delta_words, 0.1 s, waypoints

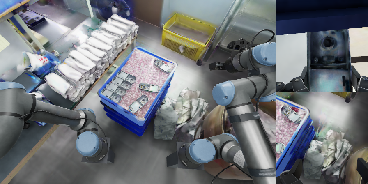R 437 622 489, 3 88 48, 100 1 -7, 87. L -594 722 357, 46 -37 81, -87 0 49, 66. Camera 1046, 1 87 49, 100 -1 0

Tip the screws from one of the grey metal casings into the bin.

L up 74 tipnear 14 tipleft 8 close 30
